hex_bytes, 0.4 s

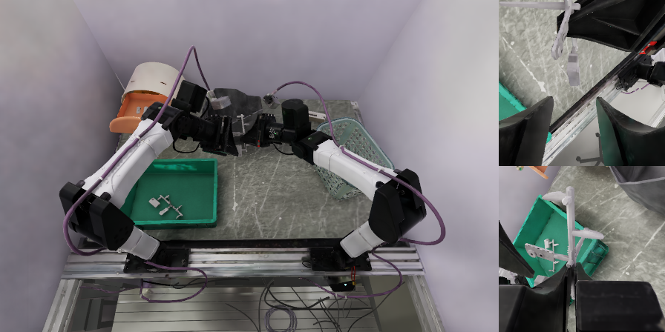R 8 612 471, -82 36 45, 57 61 56, 6. L -37 595 405, 68 70 24, 72 -57 -39, 50. Camera 852, 3 86 51, 100 -4 0

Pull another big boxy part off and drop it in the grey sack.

7F58038008107E97F7FFF7BD7FB9227F57CB80874A
